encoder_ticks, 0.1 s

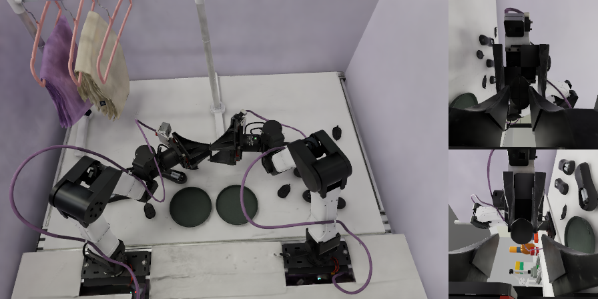R joints 22 113 44 72 -64 92, 291 -5 170, 7 100 2, 1 2 -100, 69. L joints -27 102 28 73 31 -90, 306 18 167, 53 -85 0, 0 0 100, 32. Camera -166 -26 967, 50 -1 -86, -5 -100 -1
2295,3335,2544,2867,1320,3099,69,1741,3208,2371,2882,2396,1023,32

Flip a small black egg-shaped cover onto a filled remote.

2296,3335,2535,2868,1322,3099,70,1741,3208,2371,2882,2396,1024,22
